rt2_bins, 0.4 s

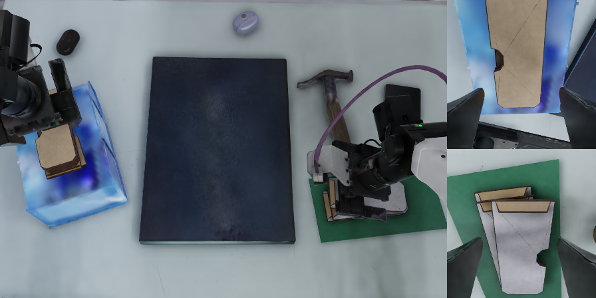R 266 -241 40, 0 39 -92, 100 -2 0, 83. L 320 302 194, 36 11 -93, 35 -94 2, 84. Camera -4 2 880, 39 1 -92, 2 -100 0

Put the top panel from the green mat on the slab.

0 127 128 127 128 128 128 3 148 90 134 104 119 115 5
